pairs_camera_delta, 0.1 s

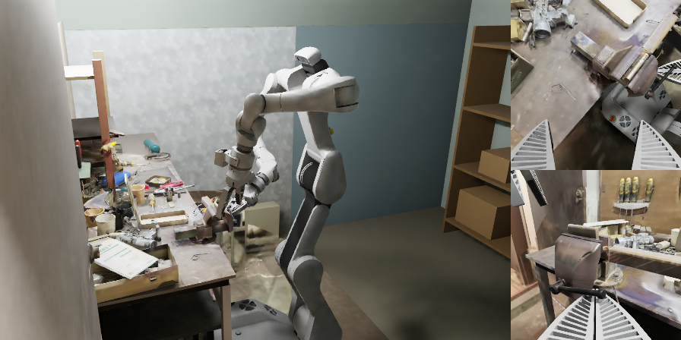R -115 187 1874, -55 55 -63, -82 -20 54, 0. L -94 138 1642, -23 86 45, 49 -29 82, 119. Base. Camera 863, 0 -94 -34

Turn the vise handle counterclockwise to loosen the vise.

R: position x=+7 y=-9 z=-3 rotation rx=+0.3 ry=-0.2 rz=-0.4 | L: position x=+0 y=+0 z=+0 | base forward=+0 left=+0 turn_left=+0.0
